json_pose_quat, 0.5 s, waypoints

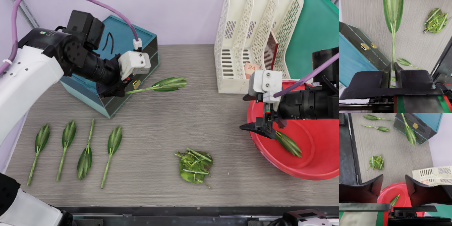R 255 -170 261, 30 78 -56, 95 -17 26, 71. L 351 149 213, 24 -51 -83, -96 -24 -13, 6. Camera -7 4 707, 50 2 -86, 1 -100 -2
{"right": {"position": [0.255, -0.170, 0.261], "rotation": [0.201, -0.636, -0.611, -0.425], "gripper": 0.071}, "left": {"position": [0.351, 0.149, 0.213], "rotation": [0.126, 0.743, -0.601, 0.266], "gripper": 0.006}}

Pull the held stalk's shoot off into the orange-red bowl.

{"right": {"position": [0.261, -0.131, 0.263], "rotation": [0.196, -0.596, -0.649, -0.431], "gripper": 0.072}, "left": {"position": [0.319, 0.093, 0.225], "rotation": [0.109, 0.649, -0.683, 0.316], "gripper": 0.002}}
